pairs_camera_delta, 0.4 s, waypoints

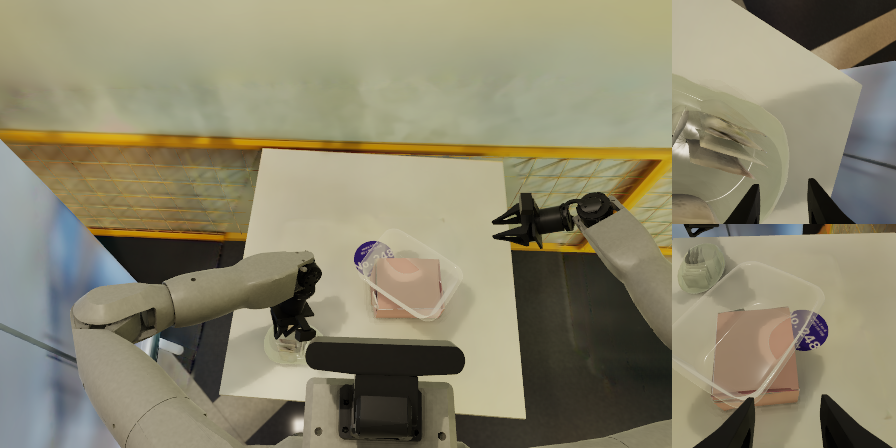R 380 12 1198, -84 18 51, 10 -88 47, 34. L -139 277 1290, -32 82 48, -83 0 -55, 25. Camera 1391, -2 -46 -89

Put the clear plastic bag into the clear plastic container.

R: position x=+0 y=-2 z=-1 rotation rx=+0.3 ry=+0.0 rz=-0.1 grip=+1 | L: position x=-41 y=+45 z=+61 rotation rx=-0.1 ry=+0.1 rz=+0.1 grip=-1
